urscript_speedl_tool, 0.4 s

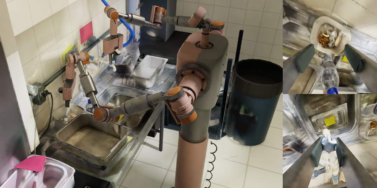R -175 943 1732, -8 100 -1, -64 -6 -77, 24. L -400 1036 1446, -18 97 15, 5 -14 99, 60. Camera 1240, 0 56 83, 100 0 0

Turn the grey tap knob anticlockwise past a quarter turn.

speedl(in_tool([0.000, -0.001, 0.001, 0.00, 0.00, -1.04]), a=5) # right
rq_move(110) # right
speedl(in_tool([0.000, 0.000, 0.000, 0.00, 0.00, 0.00]), a=5) # left
rq_move(59) # left
